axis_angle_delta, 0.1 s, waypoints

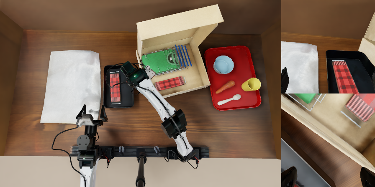R 374 -5 126, 12 -13 -98, -63 -78 3, 74. L 243 242 184, 100 -4 -8, -3 -99 12, 95. Camera 154 0 1056, 18 0 -98, 1 -100 0

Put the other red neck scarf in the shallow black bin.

right position: 1.3 -5.9 1.6; rotation: -0.05 -0.03 -1.00 14.3; gripper: 7.5
left position: 0.0 0.0 0.1; rotation: -0.08 -0.99 -0.11 0.1
